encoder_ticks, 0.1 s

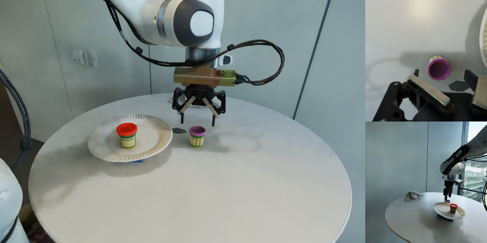R joints -8 -8 -15 -131 -4 124 -35, 455 -194 76, 0 0 -100, -24 97 0, 87. Camera -62 -350 346, 84 33 -44, 38 -92 3
1960,1953,1880,555,2006,3459,1651,87

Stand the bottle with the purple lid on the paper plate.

1959,1976,1877,537,2012,3499,1647,88
